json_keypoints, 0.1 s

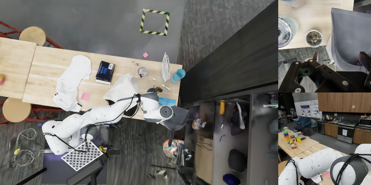R 138 -801 267, -4 -13 -99, -24 -96 14, 88. Camera 158 -611 1397, 14 0 -99, -4 -100 -1
{"arm": {"points": [142.1, -784.4, 385.8, 150.6, -748.7, 259.5, 125.1, -852.4, 274.5]}}

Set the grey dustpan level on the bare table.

{"arm": {"points": [143.4, -784.2, 378.6, 150.3, -755.4, 253.3, 128.2, -845.2, 266.2]}}
